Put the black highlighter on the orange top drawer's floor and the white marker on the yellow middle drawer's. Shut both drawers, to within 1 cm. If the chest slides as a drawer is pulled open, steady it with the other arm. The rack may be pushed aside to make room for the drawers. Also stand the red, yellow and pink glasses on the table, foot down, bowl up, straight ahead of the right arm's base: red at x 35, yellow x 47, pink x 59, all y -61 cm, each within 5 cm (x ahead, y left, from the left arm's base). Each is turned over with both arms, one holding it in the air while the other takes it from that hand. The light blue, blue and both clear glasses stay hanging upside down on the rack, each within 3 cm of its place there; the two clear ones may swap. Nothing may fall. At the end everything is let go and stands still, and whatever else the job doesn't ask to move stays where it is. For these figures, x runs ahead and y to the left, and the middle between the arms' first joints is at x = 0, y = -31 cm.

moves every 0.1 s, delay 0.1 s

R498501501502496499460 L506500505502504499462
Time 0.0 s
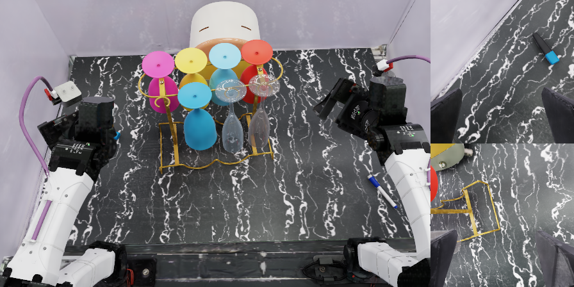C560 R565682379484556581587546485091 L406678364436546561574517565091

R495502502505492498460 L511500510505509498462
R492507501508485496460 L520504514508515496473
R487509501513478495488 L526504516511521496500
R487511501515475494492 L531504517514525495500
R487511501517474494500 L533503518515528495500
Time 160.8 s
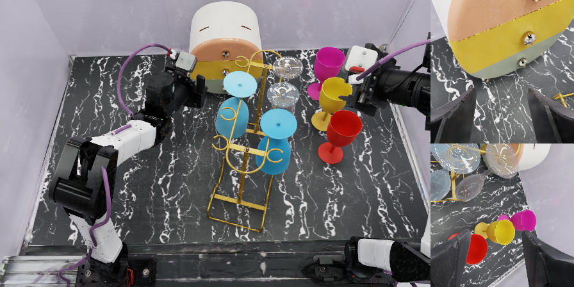C560 R559638369432544558528442577060 L480696419545524586589501454059

L500503500
L500503500
L500503500
L500503500
done
